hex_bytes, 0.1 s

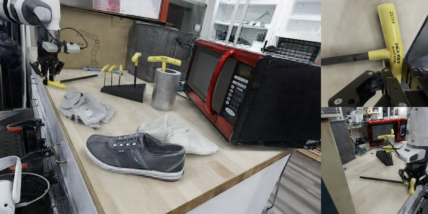R -439 293 817, -2 100 -2, -53 -2 -85, 22. Camera 306, 6 37 93, 99 -17 0

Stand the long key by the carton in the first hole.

800800800800800800FF9
